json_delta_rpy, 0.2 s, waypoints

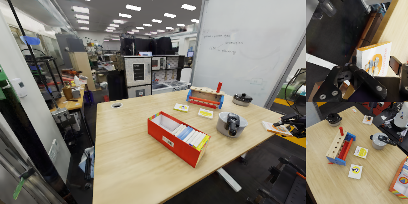R 275 -211 6, 58 37 -72, 60 40 69, 71. Camera 241 647 406, 77 -46 -45, -50 -86 2

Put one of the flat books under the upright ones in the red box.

{"arm": {"position": {"x": 2.3, "y": 4.0, "z": 27.5}, "rotation": {"roll": -0.3, "pitch": 0.8, "yaw": -0.1}, "grip": 0.73}}
